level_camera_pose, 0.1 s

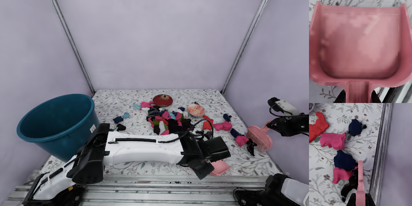R 508 401 318, -2 80 60, 97 -13 20, 7. L 188 518 205, 39 89 22, 46 3 -89, 26. Camera 579, -1 64 77, 100 1 0
R627600329498580560597487520007 L547629301539589522546503411026

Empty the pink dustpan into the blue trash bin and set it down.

R620600327484580557596499528000 L548631300539590522548501412000
